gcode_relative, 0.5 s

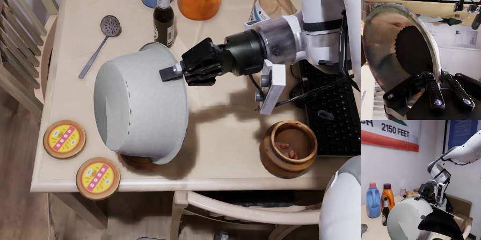R 432 238 326, -37 92 -14, -11 11 99, 14. Camera 100 213 853, 43 -1 -90, 8 -100 4

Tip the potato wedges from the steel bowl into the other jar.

G91 G1 X-0.9 Y2.6 Z2.2 A-0.9 B-0.4 C0.2 S0.0
